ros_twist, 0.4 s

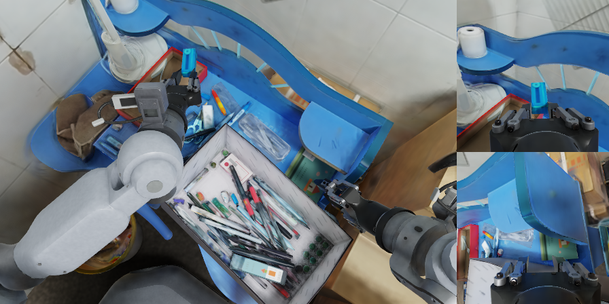R 513 -107 130, 24 55 -80, -12 -80 -59, 40. L 570 257 149, 77 38 -51, 51 -85 13, 26. Camera 289 -29 780, 27 17 -95, 56 -83 1

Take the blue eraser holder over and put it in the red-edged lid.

right_twist: {linear: {x: 0.000, y: 0.000, z: 0.000}, angular: {x: 0.00, y: 0.00, z: 0.00}}
right_gripper: {position: 0.040}
left_twist: {linear: {x: 0.032, y: 0.075, z: -0.064}, angular: {x: -0.35, y: 0.38, z: 0.43}}
left_gripper: {position: 0.014}
